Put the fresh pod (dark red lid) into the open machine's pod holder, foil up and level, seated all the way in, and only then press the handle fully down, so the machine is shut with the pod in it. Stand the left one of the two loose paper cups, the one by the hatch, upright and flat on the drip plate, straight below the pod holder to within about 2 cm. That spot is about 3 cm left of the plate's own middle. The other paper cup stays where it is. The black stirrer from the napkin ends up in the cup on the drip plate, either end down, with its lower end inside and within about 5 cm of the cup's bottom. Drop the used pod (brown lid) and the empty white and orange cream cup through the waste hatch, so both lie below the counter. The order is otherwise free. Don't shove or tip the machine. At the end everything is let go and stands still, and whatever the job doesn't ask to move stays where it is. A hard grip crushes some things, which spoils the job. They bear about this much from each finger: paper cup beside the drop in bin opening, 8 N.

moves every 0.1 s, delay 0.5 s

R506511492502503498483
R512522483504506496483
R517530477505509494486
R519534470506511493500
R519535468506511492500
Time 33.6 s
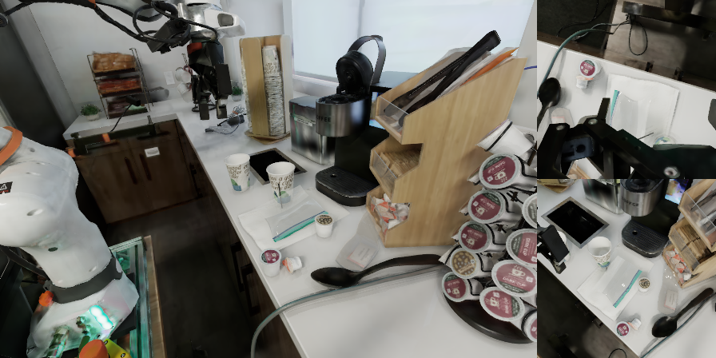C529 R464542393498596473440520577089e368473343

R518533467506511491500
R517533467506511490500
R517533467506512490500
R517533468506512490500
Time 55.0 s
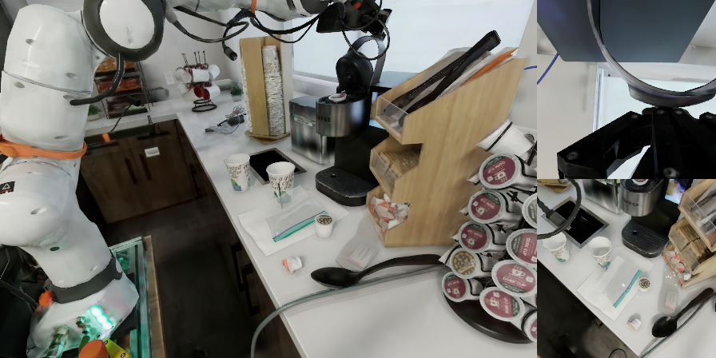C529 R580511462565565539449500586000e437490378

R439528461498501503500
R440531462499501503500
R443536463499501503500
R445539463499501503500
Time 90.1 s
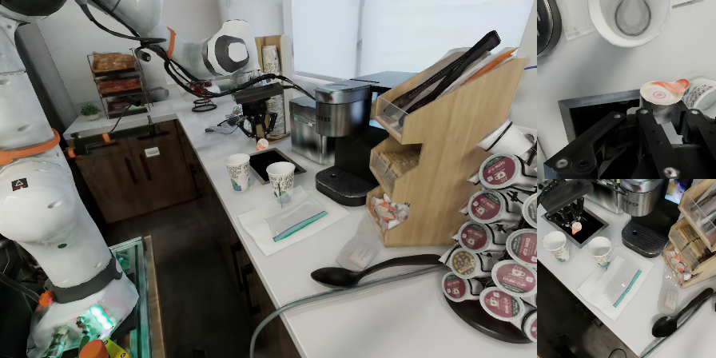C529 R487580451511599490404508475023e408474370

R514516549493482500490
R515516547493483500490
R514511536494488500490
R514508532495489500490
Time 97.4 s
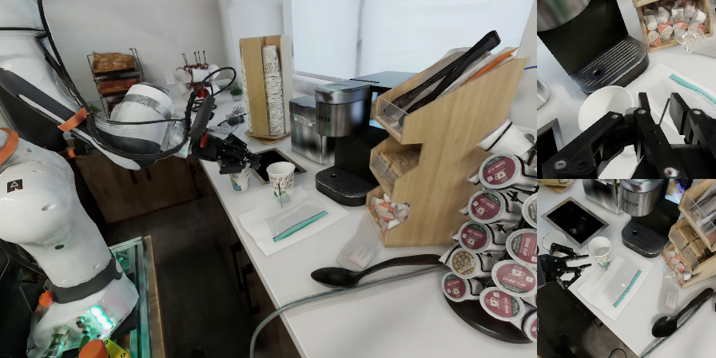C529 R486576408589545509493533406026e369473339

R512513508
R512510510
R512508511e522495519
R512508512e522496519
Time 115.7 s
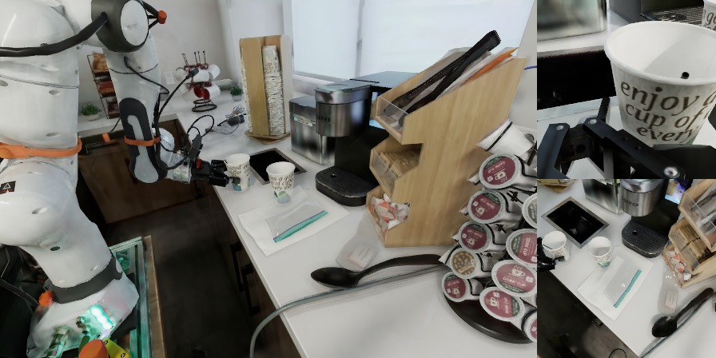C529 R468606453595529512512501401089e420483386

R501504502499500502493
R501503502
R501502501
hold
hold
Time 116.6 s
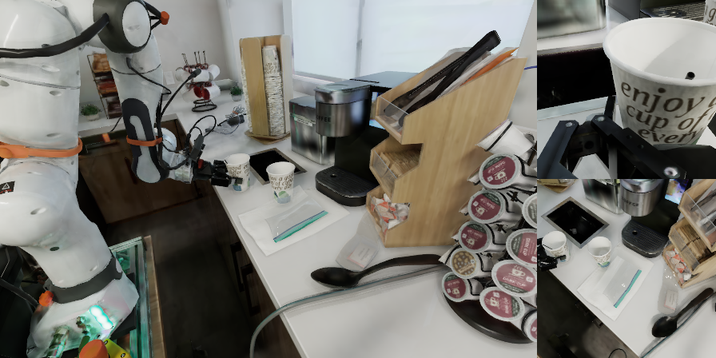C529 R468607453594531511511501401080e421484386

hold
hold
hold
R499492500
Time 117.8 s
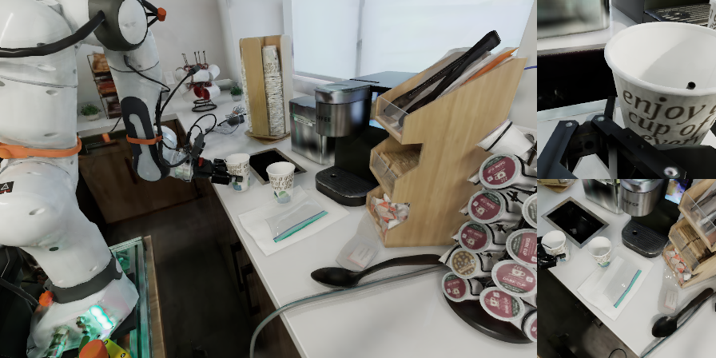C529 R469605455594532512513500401080e418482383

R542481496500513499500
R546492499500515501500
R547499502500516501500
R548503504500517501500
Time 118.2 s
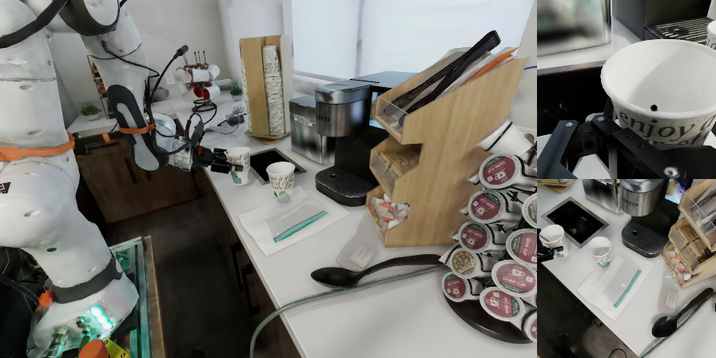C529 R471595456594532511511500401080e411477379

R545506507499517502500
R542508509499518502500
R536508510499517502500
R529508511499515502500
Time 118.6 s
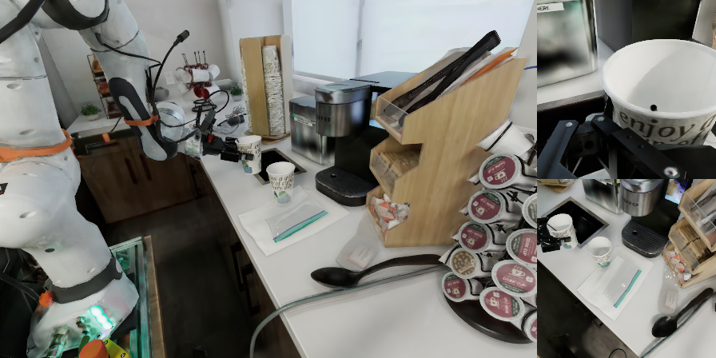C529 R483587455596530502502501400080e411476377

R522508510499513501500
R514507508499511501500
R509506506499509500500
R506505504498507500500
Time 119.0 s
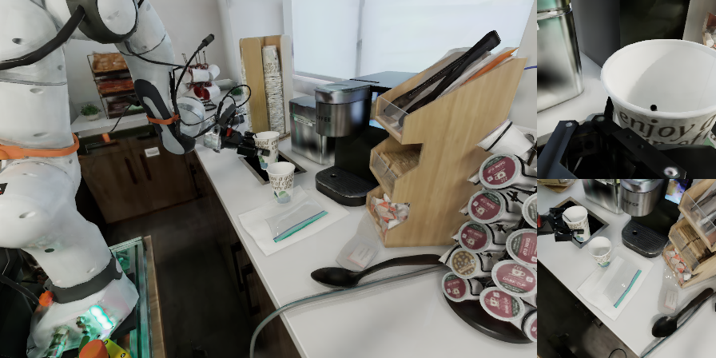C529 R497586457595530489488501401080e421481380

R505504502498506500500
R502503500498505500500
R502502500498505500500
R502502499498505500500
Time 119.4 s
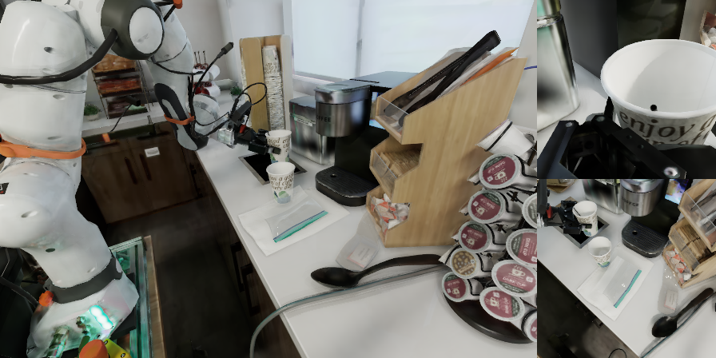C529 R506587460593531480479502402080e428487384

R502501499499505500500
R502502499499504500500
R499502499499504500500
R497503499498503500500
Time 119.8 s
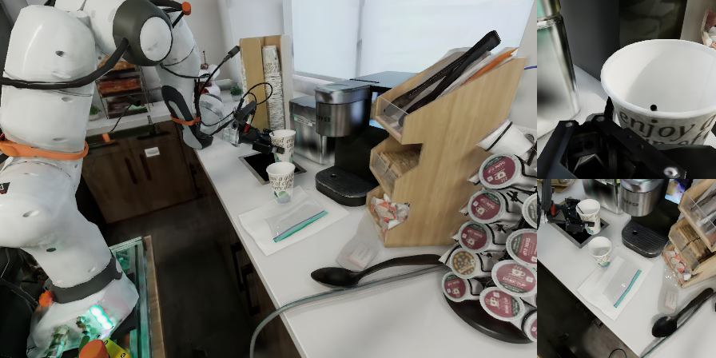C529 R509587461592531477476501403080e431490385

R495503499498503500500
R494503499498503500500
R494502498499503499500
R494502498499503499500
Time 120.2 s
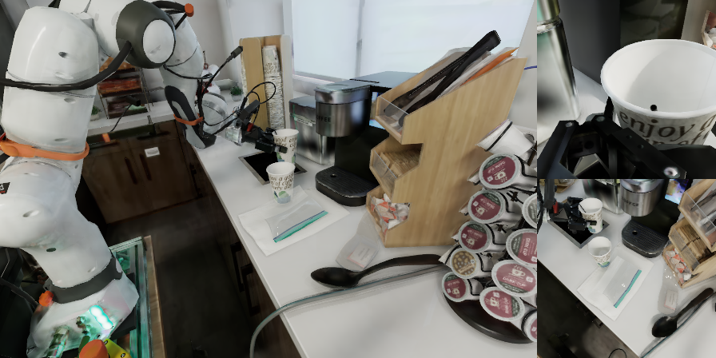C529 R512587461592531476474501403080e432490386

R495502498499503499500
R496501499
hold
hold
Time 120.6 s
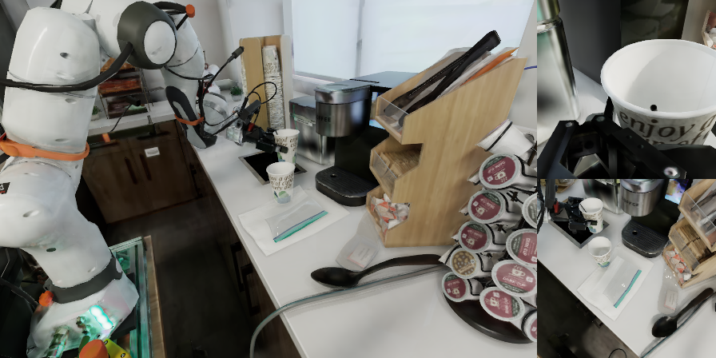C529 R512587461592532476474501403080e432491386

hold
hold
hold
hold
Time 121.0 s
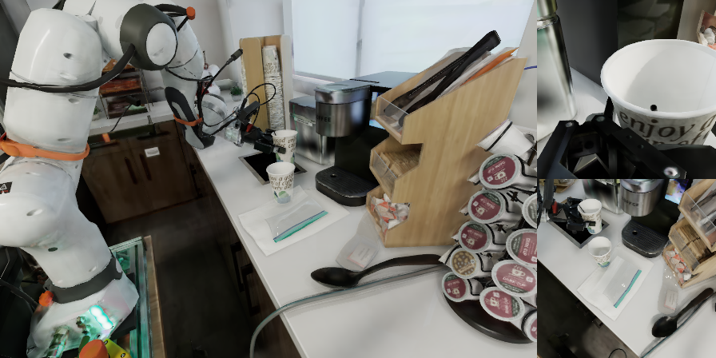C529 R510588461591531474472500404080e432491388

hold
R514500495501502500500
R528500491501504500500
R538500488500506500500
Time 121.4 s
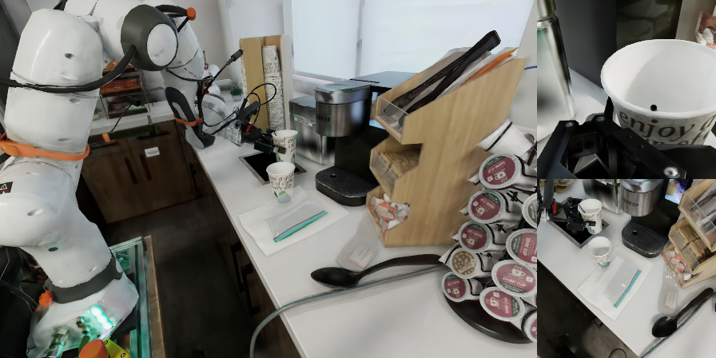C529 R511588461591530473472500404080e432492388

R545502487500507501500
R548504488500507502500
R547504489499506502500
R547505488499504502500
R546505486499503502500
R544505485
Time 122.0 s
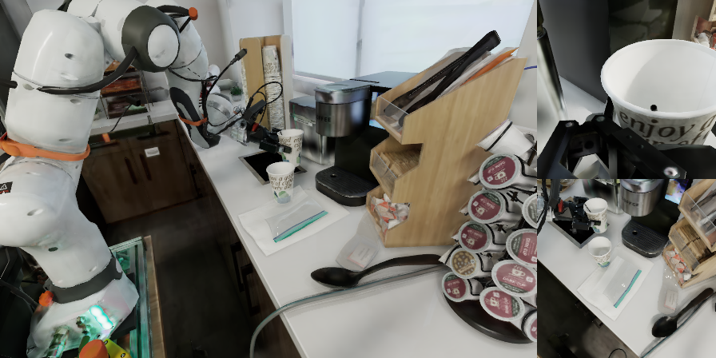C529 R517587458590529469467501406080e434493388

R544505482
R541505481499497502500
R536505482499497502500
R527504488499496502500
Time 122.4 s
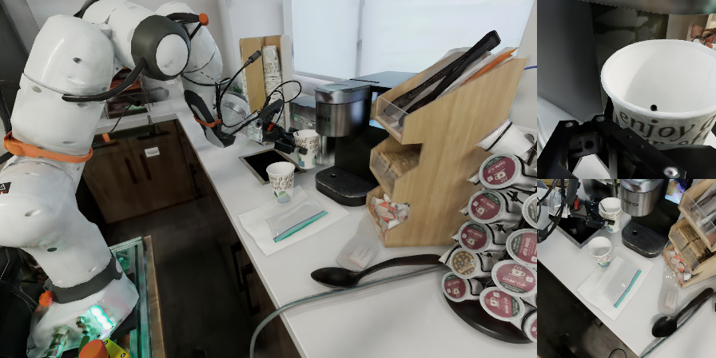C529 R530587452587529461459501409080e438496387

R521506491499496502500
R516507493499495501500
R512507496499495501500
R509507497499496501500
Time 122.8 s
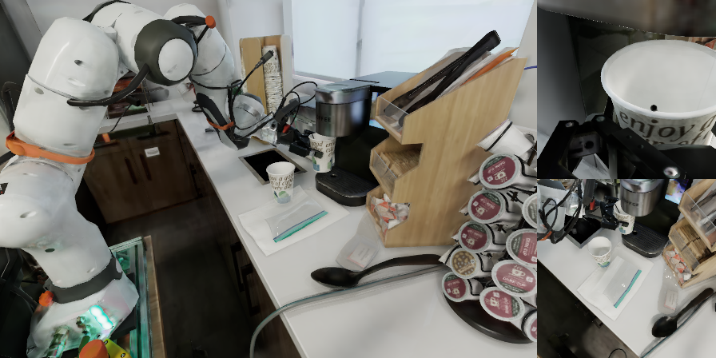C529 R541588445586530458456502410080e441498385

R507506498499496501500
R505504500499496501500
R504503502499496501500
R504502502499496501500
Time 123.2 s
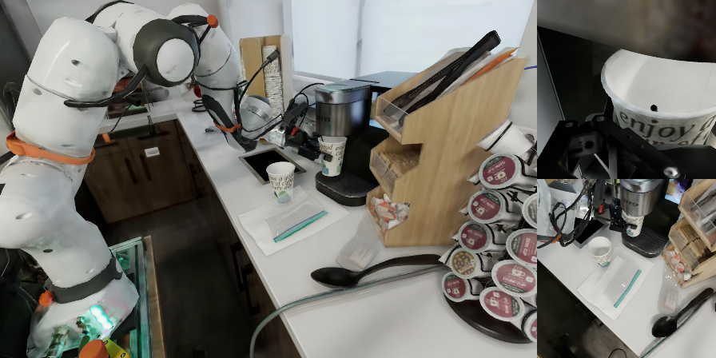C529 R547590440586530458456501410080e443498383

R504502502499496501500
R503505502499496501500
R502508500499496501500
R501508499499497501500
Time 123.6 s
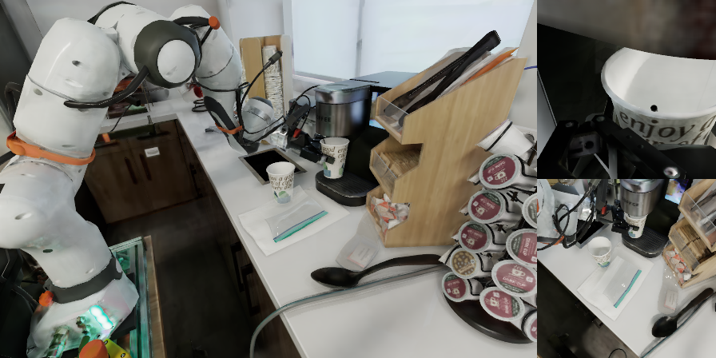C529 R548591439585530458455501411080e444499383

R499508498
R498509498
R497507498
R497506498
R497505498
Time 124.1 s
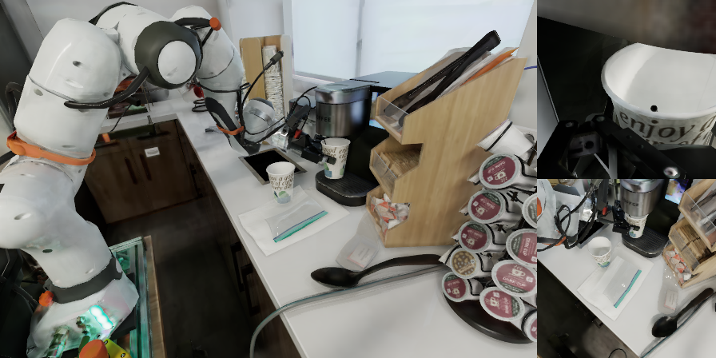C529 R549592439586530459457501410080e444499383

R498504498
R498503498
R498502499501499499508
R498501499501499499508
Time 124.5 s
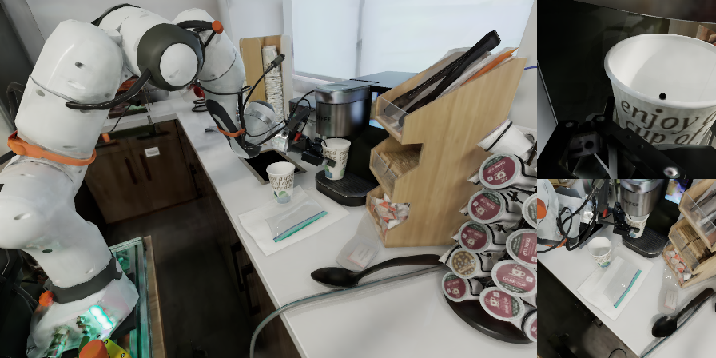C529 R548594439586531460458499409080e445500383

R498501499501499499507
R498501499
R498501499
hold
